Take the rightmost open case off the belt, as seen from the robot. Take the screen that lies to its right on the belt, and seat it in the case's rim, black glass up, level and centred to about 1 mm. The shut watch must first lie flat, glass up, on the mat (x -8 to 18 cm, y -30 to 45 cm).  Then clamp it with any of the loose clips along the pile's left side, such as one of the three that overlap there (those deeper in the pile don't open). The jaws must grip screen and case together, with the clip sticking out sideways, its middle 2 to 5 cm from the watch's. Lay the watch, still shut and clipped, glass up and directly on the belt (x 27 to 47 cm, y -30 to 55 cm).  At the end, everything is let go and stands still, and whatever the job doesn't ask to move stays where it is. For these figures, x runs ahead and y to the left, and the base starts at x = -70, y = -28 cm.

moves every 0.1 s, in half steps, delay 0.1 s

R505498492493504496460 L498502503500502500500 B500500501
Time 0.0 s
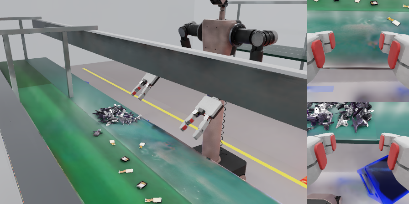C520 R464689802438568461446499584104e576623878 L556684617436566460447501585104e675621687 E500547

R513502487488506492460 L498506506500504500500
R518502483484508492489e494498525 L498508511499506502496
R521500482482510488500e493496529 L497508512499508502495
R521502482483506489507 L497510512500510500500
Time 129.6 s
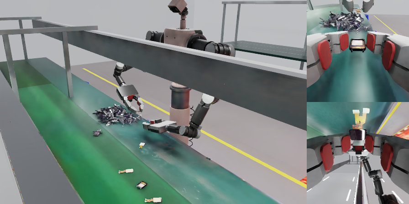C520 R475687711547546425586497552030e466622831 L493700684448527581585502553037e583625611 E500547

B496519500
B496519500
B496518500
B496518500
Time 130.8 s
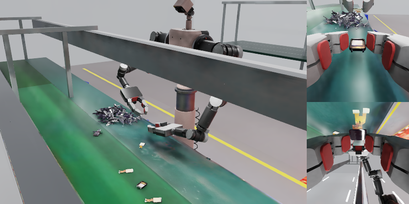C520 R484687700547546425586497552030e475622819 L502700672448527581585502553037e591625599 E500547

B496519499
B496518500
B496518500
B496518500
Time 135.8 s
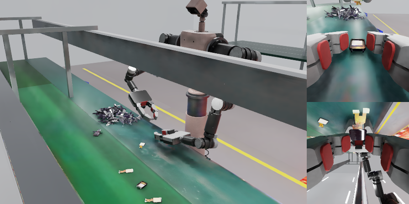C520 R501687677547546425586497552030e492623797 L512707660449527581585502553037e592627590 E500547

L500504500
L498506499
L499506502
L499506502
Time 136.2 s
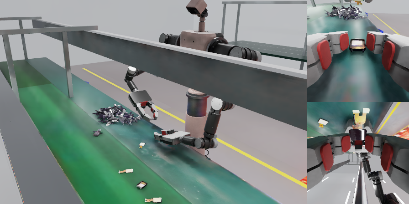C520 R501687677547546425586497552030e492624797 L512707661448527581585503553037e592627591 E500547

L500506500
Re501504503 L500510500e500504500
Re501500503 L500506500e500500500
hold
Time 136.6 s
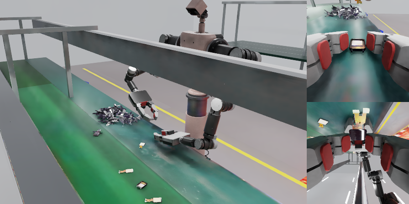C520 R501687676547546424586497552030e492625797 L512708661448527581585502553037e591628591 E500547

hold
hold
hold
L501498498501500498540
L501494498500500500540
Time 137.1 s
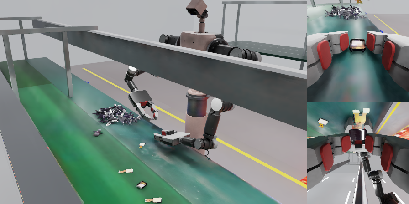C520 R501687677547546425586497552030e492625798 L512708661449527581585502553062e591628591 E500547

L500496500500500500540
L498500499498500499531
L499502497498500499512
L501500498
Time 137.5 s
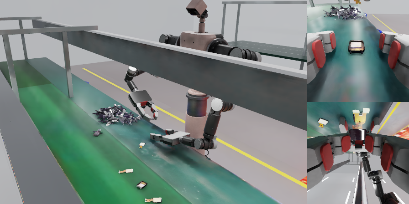C520 R501687677547546425586497552030e492625798 L512708661449527582585502552106e591628590 E500547

Le494500508
Le490500511
L496498500
hold
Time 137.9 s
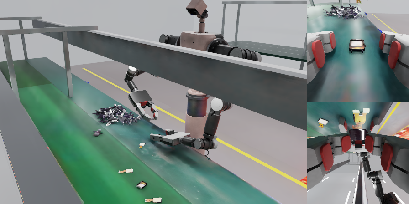C520 R501687677547546425586497552030e492625798 L512708661449527582585502552106e591628591 E500547

hold
L505500496
L507498490
R502504496 L510494485
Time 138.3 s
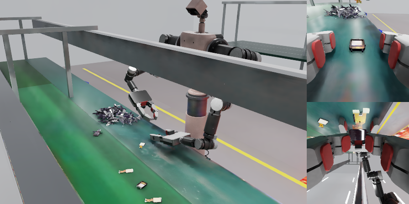C520 R501687677547546425586497552030e492625797 L513708659449527582585502552106e591627590 E500547

R504506493498500499500 L514494482e520502475
R505504491 L509494487e538508463
R507508486495500497500 L499490472e526506473
R512512481491500495500 L507492479500500500500
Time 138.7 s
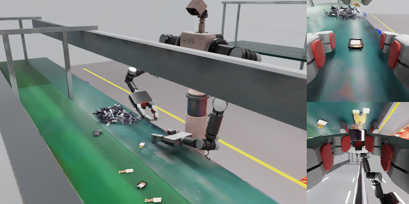C520 R502689675547544424586498552030e493625796 L515707656450527582585502552106e592627587 E500547

R512512477491500495500 L512494486
R507508483e505496473 L510496494
R508506484496500495500e505494473 L507498499e510500498
R510508481493500496500 L511496501
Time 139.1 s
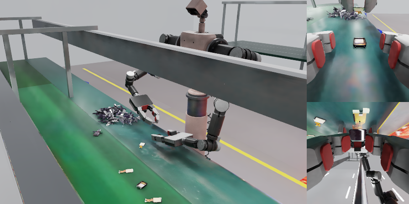C520 R504691671548539422586498552030e494626790 L516706653450527582586502552106e594626585 E500547

R512510477493500496500 L506498497
R510508481494500495500 L507498499
R510508481494502495500 L505498503
R510508481495502497500 L503498504
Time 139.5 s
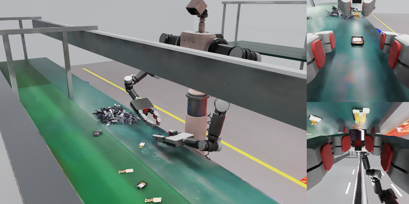C520 R506694667549534420586498551030e493626782 L517706652450528582586502551106e594626585 E500547

R509506482495500497500 L503498504
R508506484493500496500e476462431 L503498504
R507504483496500495500e478462439 L502498505
R503504486497500496500e497478458 L501498503
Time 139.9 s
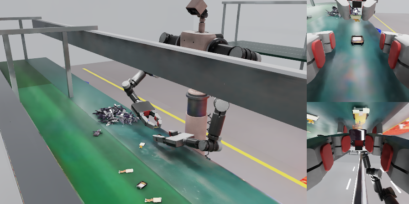C520 R508696664549530418586498551030e491623774 L518706652450528582586502551106e593626585 E500547

R507502488499502502500e513494475
R504500493e514500487
Re511496488
Re510494485
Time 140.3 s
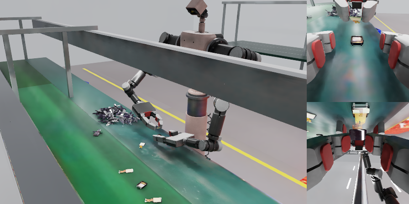C520 R510696662549529418586499551030e490621771 L518706652450528582586502551106e593626585 E500547

Re510492481
Re510492476
R499498506501498498500 L499498502
R497494510500498496500 L499496502
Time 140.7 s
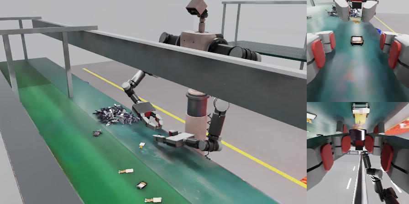C520 R509696663549530418586498551030e490621772 L518706652450528582586502551106e592625585 E500547

R498498499
R501504489496500498500 Le430472508
R502506488495500497500 Le414470509
R501512489 L494496503
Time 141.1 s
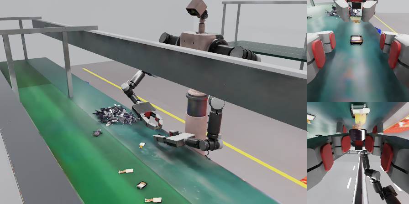C520 R510695661550526417586498551030e489622770 L518706652450528582586502551106e586623586 E500547

R505512496498498499500e508518484 L495498502
R504506493e510512481 L488470523505502507500
R500502487496502498500 L480464521504502509500
R498502495 L482462522505502507500
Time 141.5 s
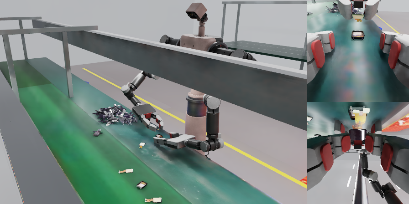C520 R511697661551525418585497552030e490626769 L519709649449530581585502553106e581622586 E500547

R497504496 L483462520505502507500
R498508495 L483460520505502507500e469482504
R497506494 L482460522505502507500e469480504
R497508496 L481462524505502507500
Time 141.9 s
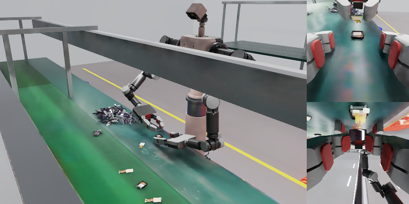C520 R511699660551525418585497552030e491627768 L519709649449530581585501553106e580622586 E500547

R496506498 L482460525505502507500
R496506498 L482458525505502507500
R496506495 L482460525505504507500e474484507
R496506495 L482460525505504507500
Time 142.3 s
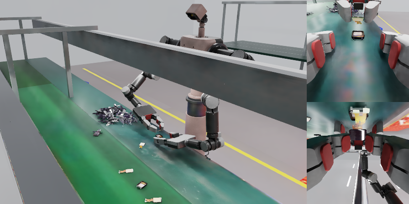C520 R512699660551525418585497552030e491628767 L519709649449530581585502553106e579622586 E500547

R496504498 L484460526505502507500e475484505
R495504497 L483460523505502507500
R495506497 L483460523505502507500
R495508497 L482460525505502507500
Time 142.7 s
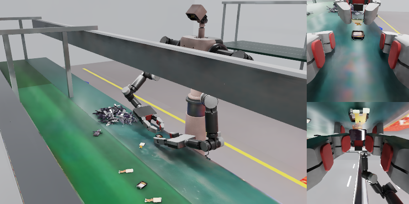C520 R512700659551525418585497552030e491629767 L519709649449530581585502553106e578622587 E500547

R497506496 L483458527505504507500
R497506496 L483460527505504507500
R495504497 L482460525505502507500
R494502499 L484458526505502507500
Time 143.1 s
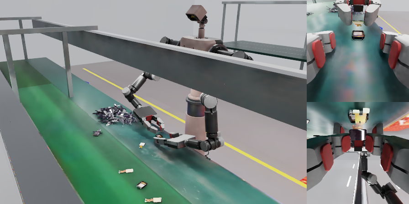C520 R513701659551525418585497552030e492630767 L519709649449530580585502553106e578622587 E500547

R494500499 L484458526507504508500
R494502499 L484460526507504508500
R494502499 L484460526505502507500e476484503
R496502500 L482458525505502507500e473480504
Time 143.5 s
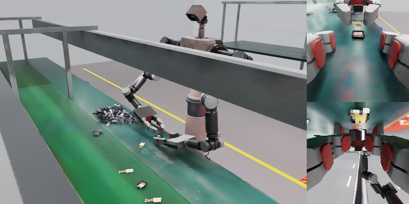C520 R512701658551525418585497552030e492630766 L519709649449530581585502553106e578622586 E500547

L484458526505504507500
L484460526506504506500
L482460525506502506500
L484458526505502507500
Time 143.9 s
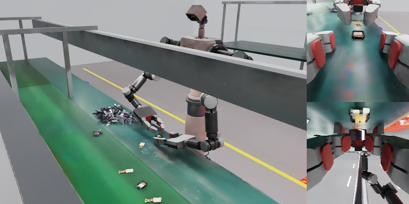C520 R512700658551525417586497552030e492630767 L519709649449530581585502553106e578622586 E500547

L484458526505502507500
L484460526505502507500
L484458526507504508500
L483458527507504508500
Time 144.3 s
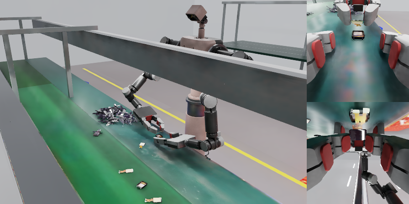C520 R512700658551525417586497552030e492630767 L519709649449530581585502553106e577622587 E500547

L484460526505502507500e476484503
L482460525505502507500e476482503
L482460525505504507500
L484458526505504507500
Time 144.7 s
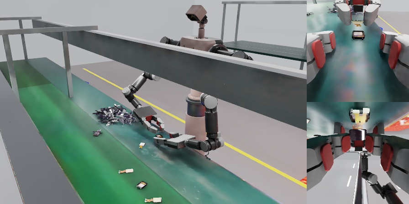C520 R512700658551525417586497552030e492630767 L519709649449530581585502553106e578622586 E500547

L484458526505502507500
L484458526505502507500
L484458526506502506500
L484460526505502507500
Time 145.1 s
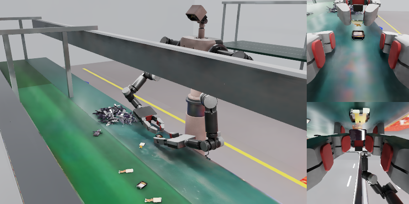C520 R512700658551525417586497552030e492630767 L519709649449530581585502553106e578622586 E500547

L484460526507504508500
L484458526507504508500
L484460526505502507500e475482505
L484460526505502507500e475482505
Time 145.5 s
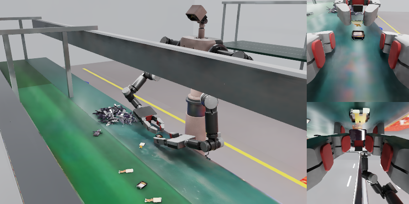C520 R512700658551525417586497552030e492630767 L519709649449530581585502553106e578622586 E500547

L482458525506502506500
L482458525506504506500
L484458526505504507500
L484460526505502507500
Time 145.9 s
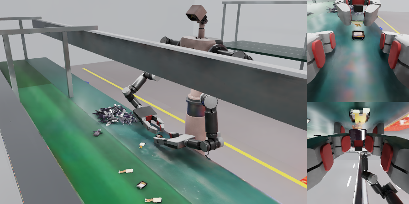C520 R512700658551525417586497552030e492630767 L519709649449530581585502553106e578622586 E500547

L484460526505502507500
L484458526505504507500
L484458526505504507500
L484460526505502507500
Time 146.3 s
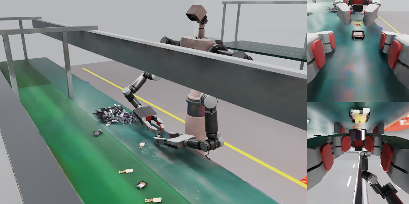C520 R512700658551525417586497552030e492630767 L519709649449530581585502553106e578622586 E500547

L484460526507502508500
L484458526507502508500
L484460526506502506500e476482503
L484460526505504507500
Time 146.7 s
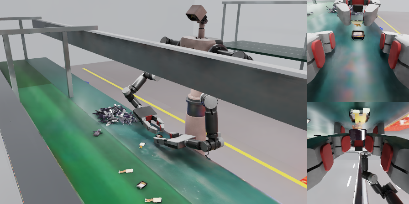C520 R512700658551525417586497552030e492630767 L519709649449530581585502553106e578622586 E500547

L482458525505504507500
L482458525505502507500e475482505
L484458526505502507500
L486460527506504506500
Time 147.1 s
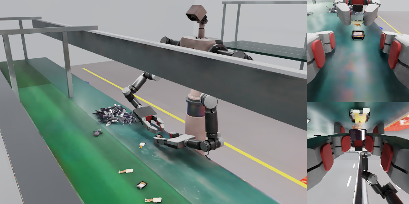C520 R512700658551525417586497552030e492630767 L519709649449530581585502553106e578622586 E500547

L484458526505502507500
L482458525505502507500
L484458526508504506500
L484460526507504508500
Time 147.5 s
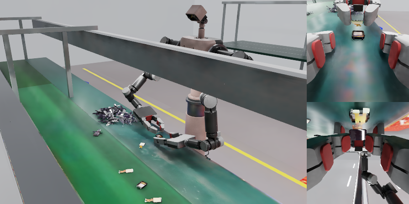C520 R512700658551525417586497552030e492630767 L519709649449530581585501553106e577622586 E500547

L484460526505502507500e477484506
L484458526505502507500e473480504
L484460526505502507500
L484460526505502507500
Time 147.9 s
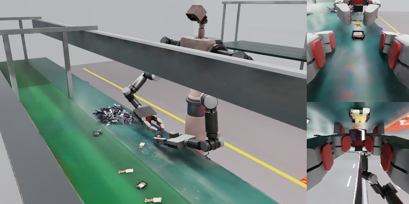C520 R512700658551525417586497552030e492630767 L519709649449530581585502553106e578622586 E500547

L482458525505504507500
L482458525505504507500
L484458526505502507500
L484460526505502507500
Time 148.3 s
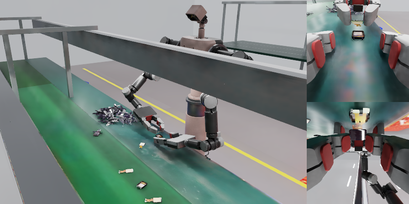C520 R512700658551525417586497552030e492630767 L519709649449530581585502553106e578622586 E500547

L484460526505502507500
L484458526508504506500
L484458526508504506500
L485460524505502507500e475482505
